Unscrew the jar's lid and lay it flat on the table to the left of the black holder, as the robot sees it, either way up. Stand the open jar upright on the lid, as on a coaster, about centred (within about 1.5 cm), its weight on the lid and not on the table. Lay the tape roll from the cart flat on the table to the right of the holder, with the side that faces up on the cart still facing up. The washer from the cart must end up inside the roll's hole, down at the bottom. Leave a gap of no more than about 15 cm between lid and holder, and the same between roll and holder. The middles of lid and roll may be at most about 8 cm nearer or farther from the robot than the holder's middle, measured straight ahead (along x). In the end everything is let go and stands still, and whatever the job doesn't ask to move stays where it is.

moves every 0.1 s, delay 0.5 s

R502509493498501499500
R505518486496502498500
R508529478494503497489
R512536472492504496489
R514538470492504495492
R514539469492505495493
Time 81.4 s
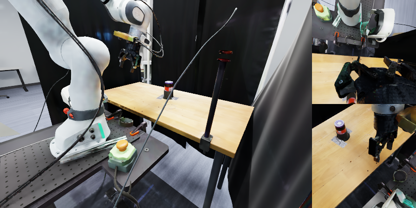C523 R453533442464593490421475556084e419428353

R514539469491505494493
R514540469491505494494
R512529478493504495500
R512529478493504495492
R513530476493504495492
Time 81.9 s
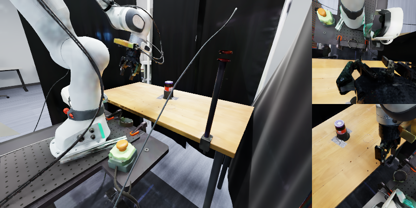C523 R455543434465592484422481559073e419428355

R514535472492504494494
R511528478493503495500
R511529477493503495493
R512531476492503495493
R513536471491504495495
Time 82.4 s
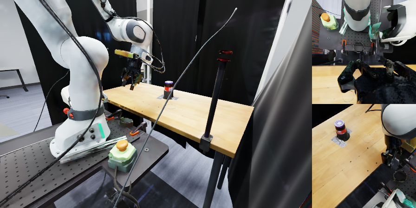C523 R458556424467592478424489564061e421427359

R511528477493503496500
R510527478493503496493
R510525481493503496493
R510524481494503496495
R509522482494502496500
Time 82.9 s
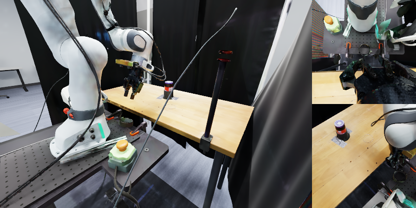C523 R460567416470591471426497568051e425426365

R508519485495502497500
R507513490496502497500
R506511491497501497500
R506509492497501497500
R506509492497501497500
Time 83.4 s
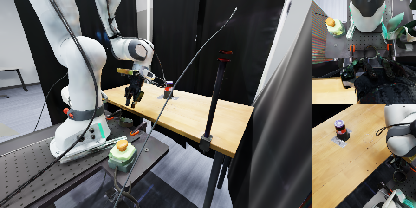C523 R463576408472590466429504570044e430425372

R506509492497501497500
R506509492498501497500
R506509492498501498500
R505507493498501498500
R504505494
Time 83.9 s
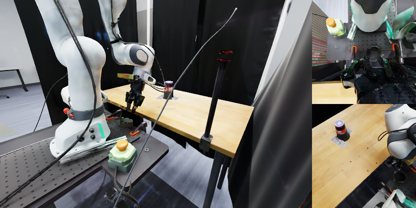C523 R464581405472589463430508571044e435426377

R504503496
R504501497
R504501498
R504500498
R504500498
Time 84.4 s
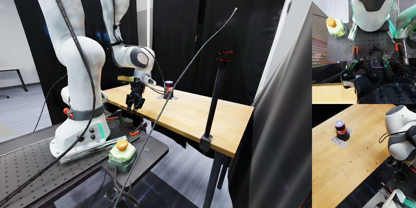C523 R464583403472588461431510571044e437426380

R502500499
hold
hold
hold
hold
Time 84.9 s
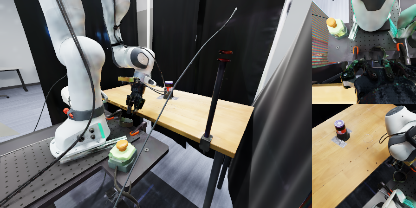C523 R465584402473588461431511571044e438426380

hold
R498512496503501502494
R495523492505501503494
R493533488507502505492
R491538485508502508500
R492532488506502507500
R494524492504502506500
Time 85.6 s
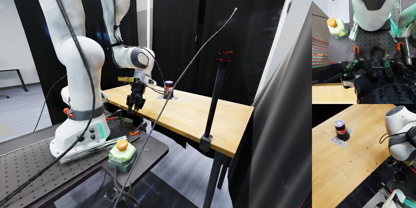C523 R465584402474588461431512572043e439426381

R496515496502501504500
R498509499502501503500
R500504501502500502466
R501502501502500502466
R501501501502501502470
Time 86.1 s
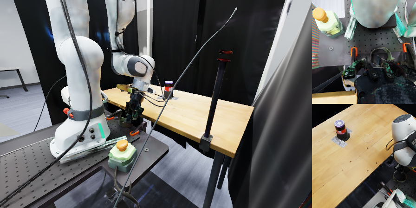C523 R463594398471590467432505573034e446428386

R501500501502501502480
R501500501502501502490
hold
hold
hold
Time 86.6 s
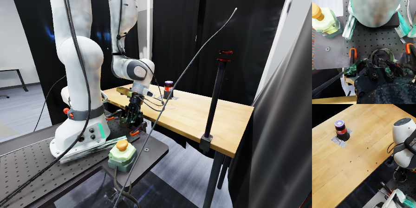C523 R462597397470590467432504573016e450430389

hold
hold
hold
hold
R500492500498500501496
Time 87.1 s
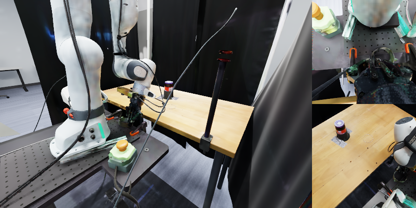C523 R462597397468590469433501574005e450430389

R500485500
R497471496496500504496
R494459493494500505496
R492454491494500505496
R492454491495500504496
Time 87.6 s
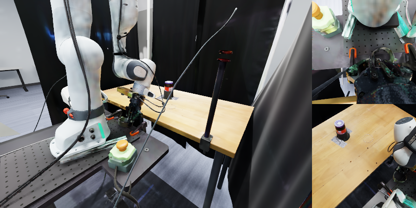C523 R462597397468590470432501574005e449430389

R494465492497500502496
R496477494
R497486494
R496491493
R496493493
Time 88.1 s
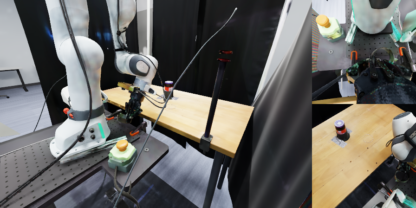C523 R461589396463586464432501574005e444428384

R496494493
R497494494
R499495496
R500497497
R501498498
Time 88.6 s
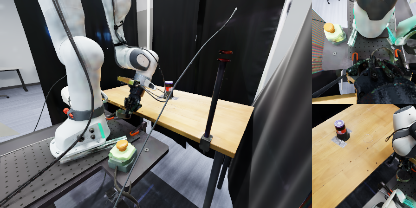C523 R460584396462585464432501574005e438426378

R502500499
R502501499
R502501499
R502501499
R502501499
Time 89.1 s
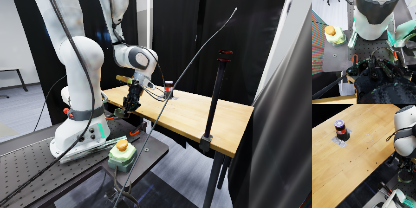C523 R459582395461585463432501574005e436426376

R501501499
hold
hold
hold
R510499508
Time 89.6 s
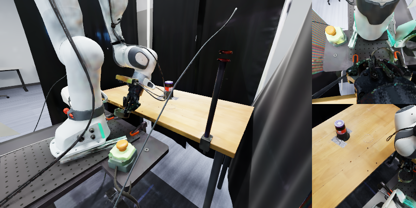C523 R459582395462585463432501573005e435426376

R520496516
R531494525501500500496
R537492531
R540493533501500500496
R531496525
R531497526
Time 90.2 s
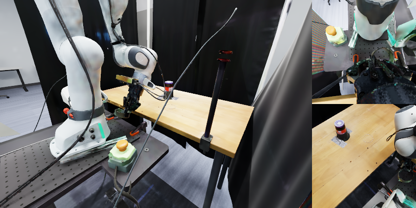C523 R460582395462585463432502574005e436426376

R532498527501499501496
R537498531
R531499526
R532500527502499501496
R534501529
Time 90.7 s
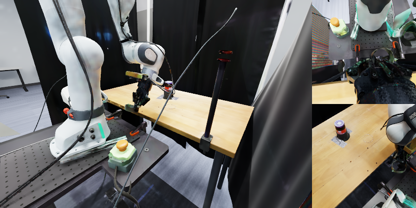C523 R472578404464587465433502574005e440426379

R537501533502498501496
R530502528502498501496
R531504530502498501496
R532505531503498501496
R536505534503498501496
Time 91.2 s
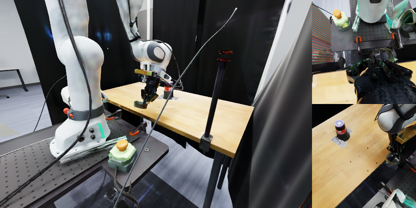C523 R483577413466588467434503575005e446428385

R530505529503498502496
R531506531503498502496
R532506533503498502496
R535506537503498502496
R528506532503498502496
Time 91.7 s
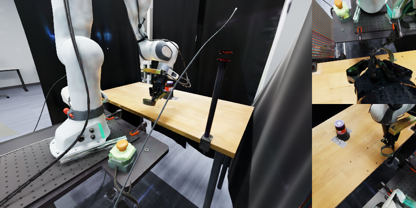C523 R495576422468589469434503575005e452431390

R528507534503498502496
R530508536504498502496
R533508539504498502496
R527508534504498502496
R528508535504498503496
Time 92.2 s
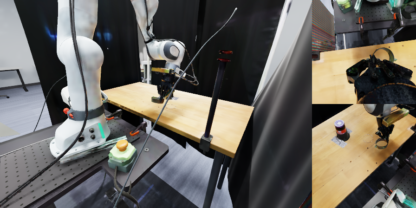C523 R508576431471591470434503575005e458434395

R529509537504498503496
R533508541505498502496
R526508537505498503496
R526509538505499503496
R528510540505499503496
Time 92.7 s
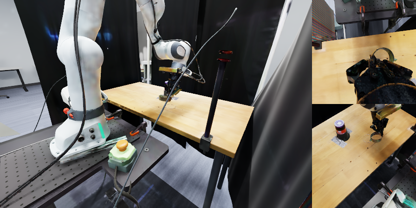C523 R520577440473592472434504575005e464439401

R532509543505499502496
R525509538505498503496
R526510539505498503496
R527511541506498503496
R532511545506499503496
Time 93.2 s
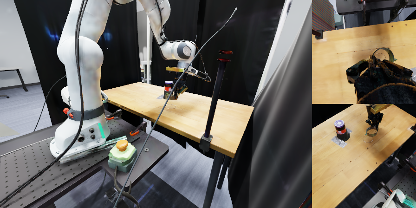C523 R532577448476593474433504574005e470445405

R525511540506499503496
R525519540505498503496
R524526539505498503496
R523529539505498503496
R518528535505498503496
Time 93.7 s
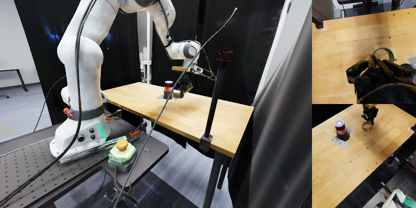C523 R544577457478595476433504575005e476453410

R511530529505498504496
R505529524505498504496
R501527521505498504496
R498524519505498504496
R497520518505498504496
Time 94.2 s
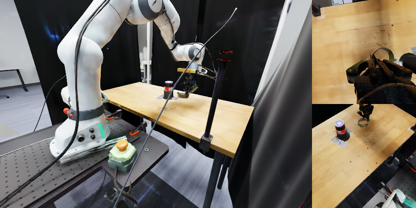C523 R554581466480595478434504575005e482463415

R497518518505498504496
R496517517505498504496
R496517517505498503496
R495516516505498503496
R495516516505498503496
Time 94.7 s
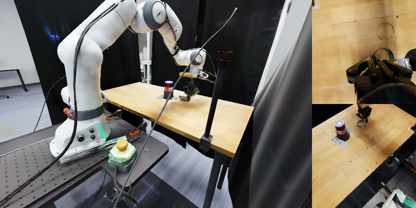C523 R558589468480595477434504575005e486471418

R495515517506498503496
R495514517506498503496
R496513517506498503529
R496512517506499503530
R496511517506499502527
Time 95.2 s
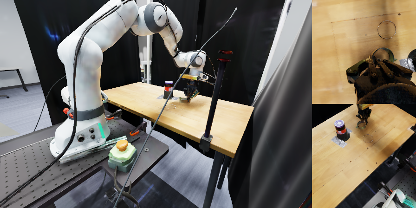C523 R558592468479595477433504575005e487473418

R496511517506499502517
R496510517506498502508
R497510515505498502500
R498507511503499501500
R499504507
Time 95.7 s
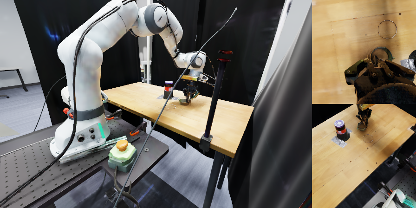C523 R558593468479595477433503575021e487474419

R500501503
hold
hold
hold
hold
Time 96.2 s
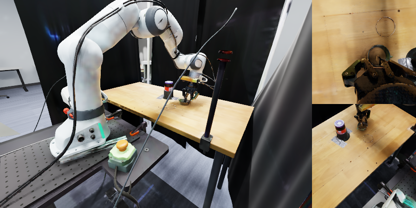C523 R557596472477596481433499574034e488476419

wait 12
R499486499
R499474499
R494455491
R488440482499502501500
R480449468499503501500
R474464458499505501500
R468481450498506501500
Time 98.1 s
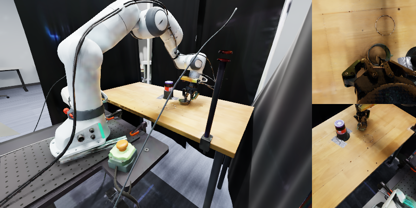C523 R558595473478596482433498574034e488475419

R473493459499505500500
R473499460500506499500
R474500461500506499500
R472500457500507498500
R478498465501506498500
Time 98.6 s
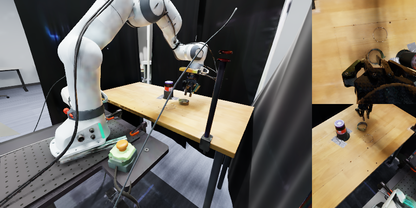C523 R555579467477596483434498575034e483463414

R477497464501506498500
R477496463501507498500
R475496459501507498500
R480496466501506498500
R479496465501506498500
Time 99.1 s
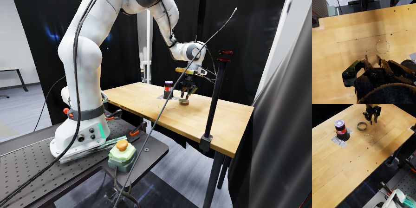C523 R545579453475595482438498579034e477452408

R478496465501507497500
R476496461501507497500
R481496468501506497500
R480495466501506497500
R480495465501507497500
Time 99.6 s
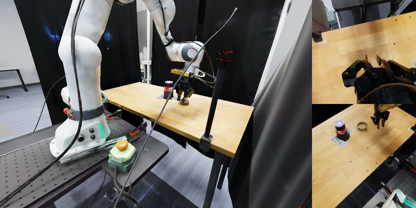C523 R537580439474595484443499582034e472444401

R478495461501507497500
R483495468501506498500
R482495467501506497500
R482495465501506497500
R480496461501506497500
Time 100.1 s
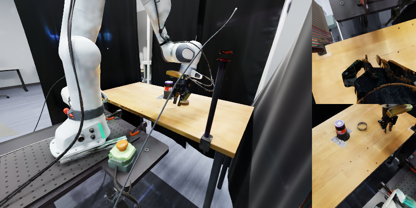C523 R529580427474595485448499585034e466438395

R484495467501505497500
R484495465501504497500
R484495463501504497500
R483496458500504496500
R487496465500503496500
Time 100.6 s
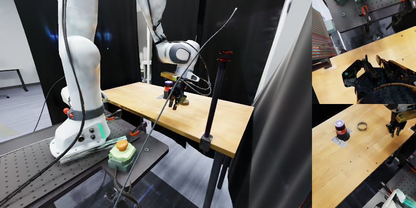C523 R521580414473595487454499589034e460433389

R487496463500502496500
R486496462500502497500
R484497458500503497500
R489497465501502497500
R488498464501502496500
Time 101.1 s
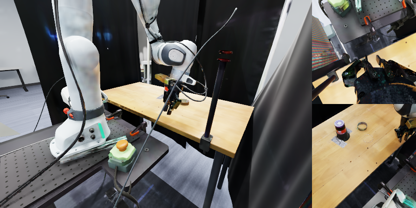C523 R512581401472595489461499592034e455430383

R488498462501502496500
R485499458501503496500
R489498465501502497500
R489499464501502497500
R489500463501502496500
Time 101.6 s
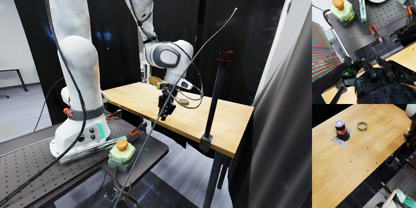C523 R504582388472595491466499594034e449428377

R488501458500502496500
R491500465501502496500
R491503467501502497500
R493505470501501497500
R494507470500501497500
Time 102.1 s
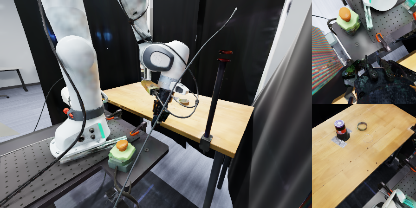C523 R497583376472596492471499596034e445427371

R496507472500500497500
R498506475
R502508481500500498500
R504510485
R506511488
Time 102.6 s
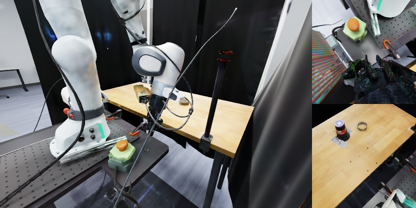C523 R491586364472596494475499597034e442426367

R506512489
R507512490
R507512491
R507511492
R508508493
